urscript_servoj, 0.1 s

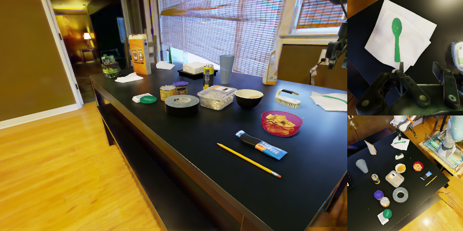R joints -36 16 -19 -130 10 147 -32, 307 -446 158, 1 -1 -100, 51 86 -1, 61. Camera 170 510 324, 72 -54 -45, -62 -78 -6
servoj([-0.6218, 0.2801, -0.3391, -2.2707, 0.1797, 2.5635, -0.5568])
rq_move(77)

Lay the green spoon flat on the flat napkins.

servoj([-0.5374, 0.0700, -0.3566, -2.3704, 0.0510, 2.4520, -0.3740])
rq_move(40)
